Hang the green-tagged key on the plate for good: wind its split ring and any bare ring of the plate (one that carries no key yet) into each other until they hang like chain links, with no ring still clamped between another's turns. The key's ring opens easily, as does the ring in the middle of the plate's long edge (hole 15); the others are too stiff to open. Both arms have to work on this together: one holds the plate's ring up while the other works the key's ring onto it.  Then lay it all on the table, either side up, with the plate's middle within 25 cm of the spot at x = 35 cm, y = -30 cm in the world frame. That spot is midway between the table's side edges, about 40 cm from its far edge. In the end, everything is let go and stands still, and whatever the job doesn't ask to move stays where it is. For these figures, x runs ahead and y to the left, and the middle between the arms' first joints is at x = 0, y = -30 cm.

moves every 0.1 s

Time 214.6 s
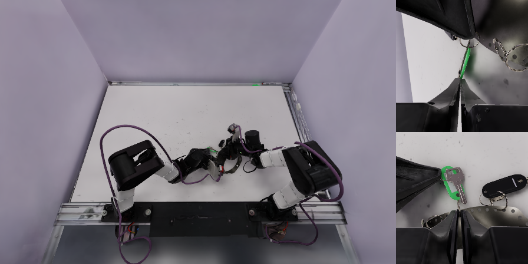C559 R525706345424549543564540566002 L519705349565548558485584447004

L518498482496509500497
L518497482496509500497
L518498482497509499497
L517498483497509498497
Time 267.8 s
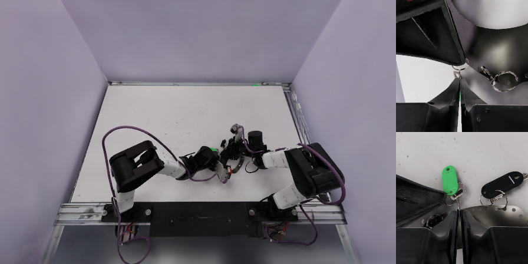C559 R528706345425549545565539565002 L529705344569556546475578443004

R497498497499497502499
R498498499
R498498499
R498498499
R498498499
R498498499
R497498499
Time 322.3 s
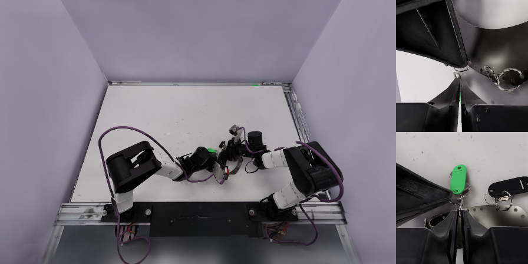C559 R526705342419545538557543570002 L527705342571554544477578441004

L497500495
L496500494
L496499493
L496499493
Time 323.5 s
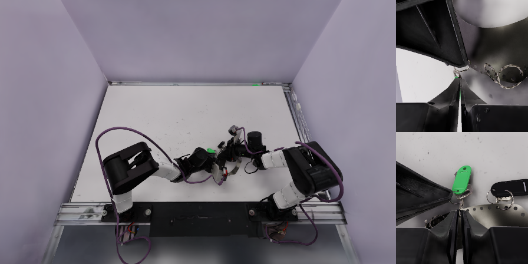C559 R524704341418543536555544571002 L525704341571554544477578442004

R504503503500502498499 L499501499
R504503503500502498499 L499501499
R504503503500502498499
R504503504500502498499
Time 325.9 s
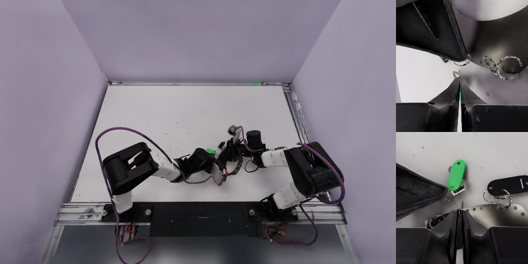C559 R525705341420549534557544570002 L525704341571555544477577441004

R502503495490493489499
R501503495490493488499
R500503493489492488499
R500504492489492488499
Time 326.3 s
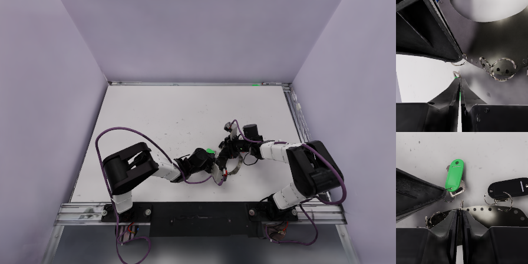C559 R525704342423559526557543570002 L525704341571555544477578441004

R501505492488492488499
R501507491487492488499
R502508490487492487499
R502507490487492487499
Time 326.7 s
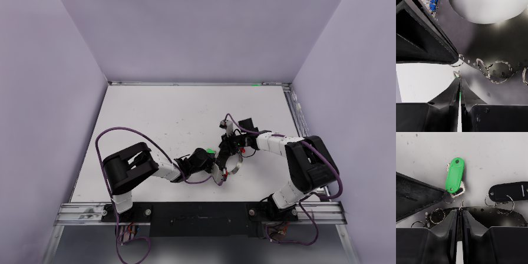C559 R525704342428568517556542571002 L525704341571555544477578441004

R502507490487492487499
R502506490487492487499
R502506489487492487499
R502506488487492487499
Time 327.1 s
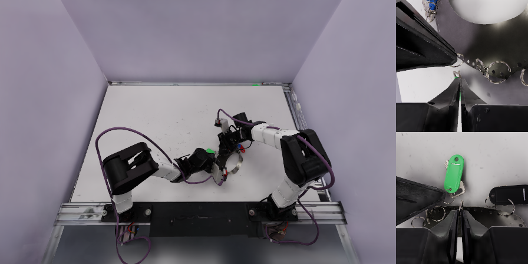C559 R525704343435576506556541572002 L525704341571555544477578441004

R503505488486492488499
R503505488486493488499
R503504489486493487499
R503504488486493487499
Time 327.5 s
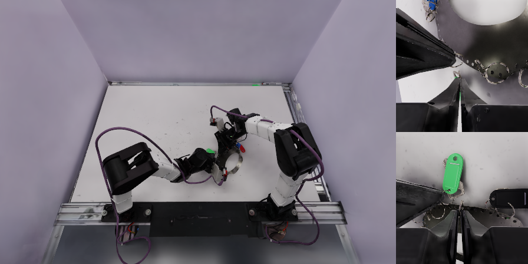C559 R525704343443582496555541572002 L525704341571555544477578441004

R503504488486492487499
R503504487486492487499
R504504487486492487499
R503503487487493488499
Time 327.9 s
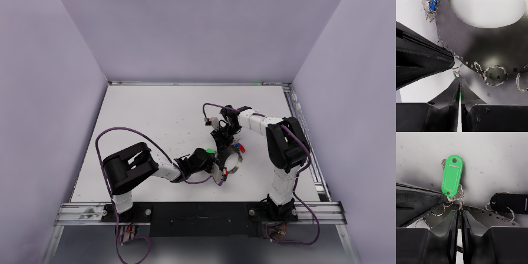C559 R524705344452587486554541573002 L525704341571555544477578441004

R503502488488494489499
R502502489490496491499
R501502490491497493499
R502502489493498495499
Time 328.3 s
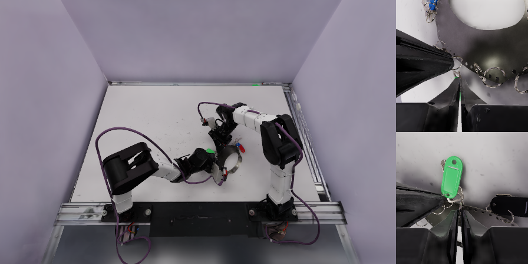C559 R524705344458589481554541573002 L525704341571555544477578441004

R502502489493498497499
R502502490494499497499
R502502490494499497499
R502502490494499497499
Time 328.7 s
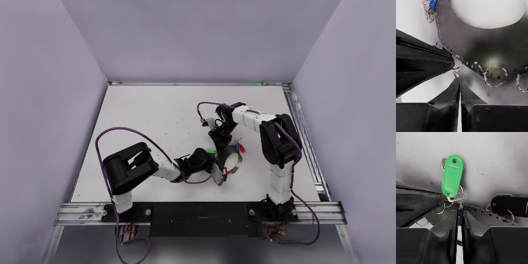C559 R524705343459589479554542573002 L525704341571555544477578441004

R501502491495499498499
R501501493496500499499
R501500496
hold
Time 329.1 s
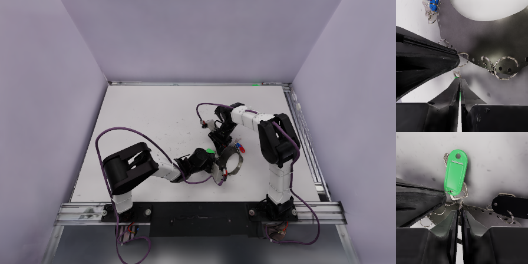C559 R525705341461589476555543572002 L525704341571555544477578441004

hold
hold
hold
R499499501500500500514
R499499501500500500510
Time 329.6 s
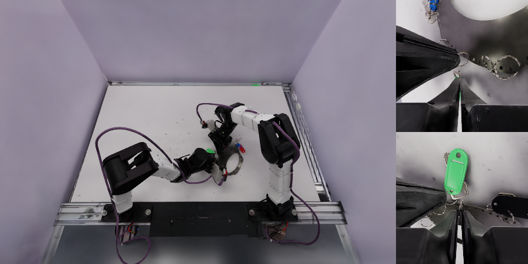C559 R525705341461589475555543572008 L525704341571555544477578441004

R499499501500500500508
hold
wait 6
R499500501501501502500
R497501503503502504500
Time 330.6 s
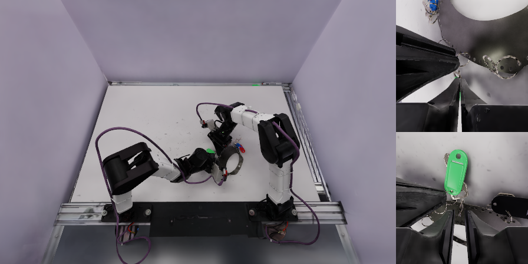C559 R525705341461589476555544572012 L525704341571555544477578441004

R497500504505503506500
R497500505507505509500
R498498504509507511500
R497492506512508514500
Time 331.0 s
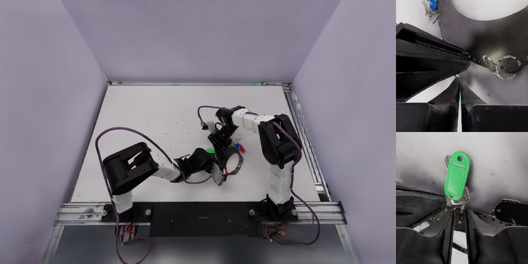C559 R524707340457587478553545572012 L525704341571555544477578441004

R497489510514510515500
R496489512515510516500
R496491512514510516500
R495492512514510516500
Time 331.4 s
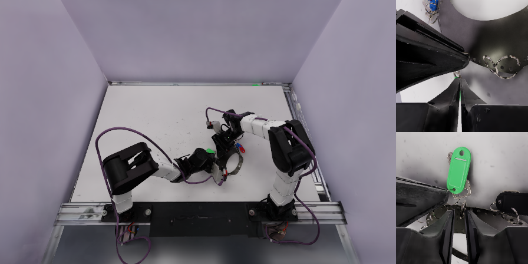C559 R525706339446583490554544572012 L525704341571555544477578441004

R496491512514510516500
R496490512514510516500
R496489513515510516500
R495489513515510517500
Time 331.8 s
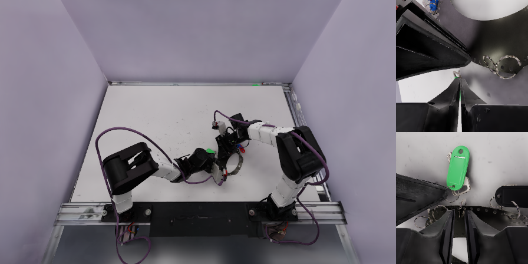C559 R525706339437577501555544571012 L525704341571555544477578441004

R495489513515510517500
R495488514515510517500
R496487514515509517500
R496486514516509517500
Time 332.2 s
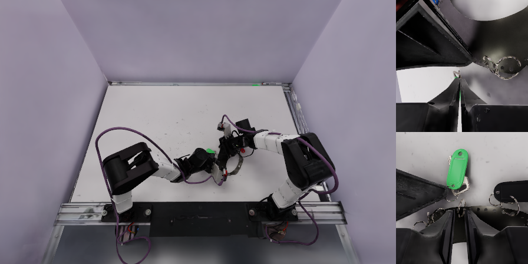C559 R525706340428569513555545570012 L525704341571555544477578441004

R497486514516509517500
R497486514517510516500
R497486513516510516500
R498486512516510515500
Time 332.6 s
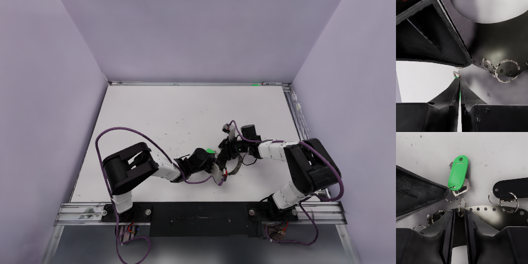C559 R524706340422557525555545571012 L525704341571555544477578441004

R500488510514509514500
R502490508513508512500
R502492506510507509500
R503494505507506507500
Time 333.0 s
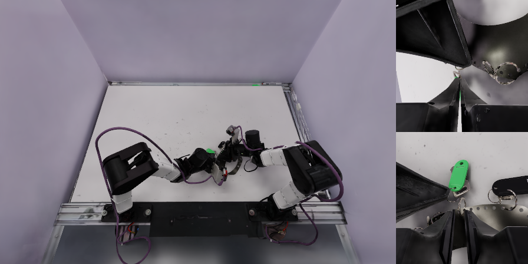C559 R524706340419548533555544571012 L525704341571555544477578441004

R503495505505504505500
R503495505505504504500
R502495505504503503500
R502496503504502502500
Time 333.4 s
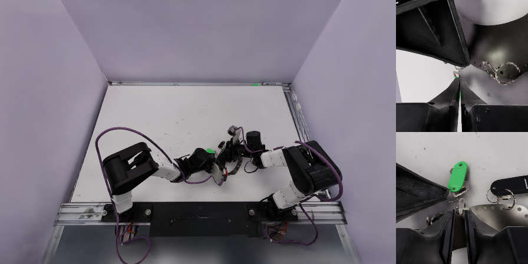C559 R524705341419546535556544570012 L525704341571555544477578441004

R502496503503502502500
R502496503504502502500
R501496503503502502500
R501496503503502502500
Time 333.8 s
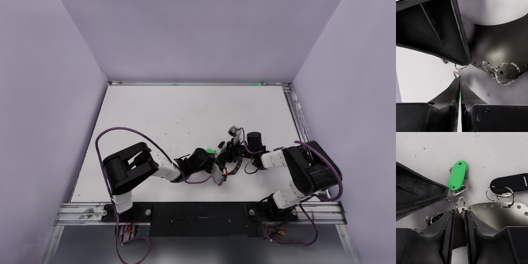C559 R525705340419545536556544570012 L525704341571555544477578441004

R500495504503501501500
R500496503
R500498502
R500498501
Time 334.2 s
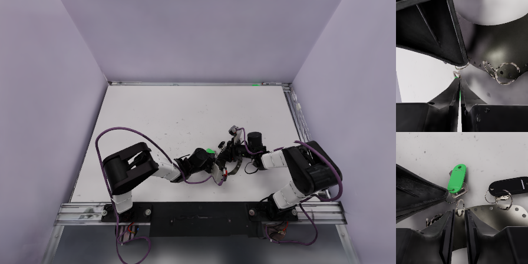C559 R525705341418544538556544570012 L525704341571555544477578441004

hold
R501499502
R501500503
R501501503
R501501503
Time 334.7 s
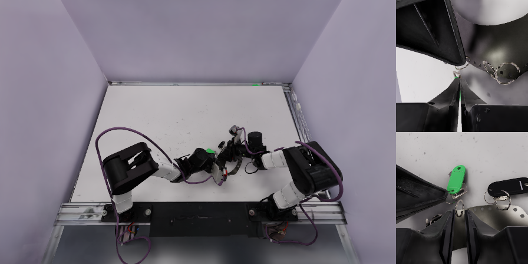C559 R525704342418543538556543570012 L525704341571555544477578441004

R500502503
R500502503
R500501503500499500489
R500501502500499500488
R499501502500499500494
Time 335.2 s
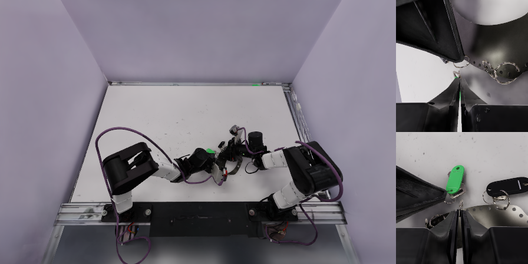C559 R525704342419543539556544570002 L525704341571555544477578441004

R499502502
R499501502
R499501501
hold
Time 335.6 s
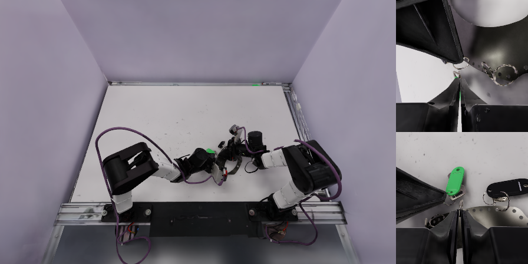C559 R525704342418543538556544571002 L525704341571555544477578441004

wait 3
R501504498498499497499
R502506495495498495499
R503508493492497492499
R503509490489495489499
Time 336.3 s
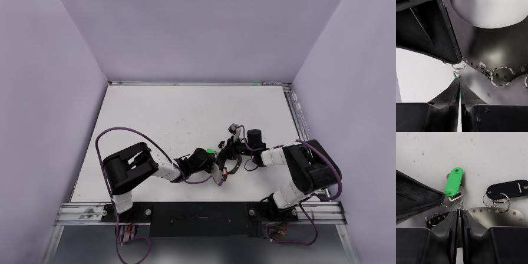C559 R525704343418546535555544571002 L525704341571555544477578441004

R504509489487494487499
R505508489486493485499
R503507490487493485499
R502505491489493486499
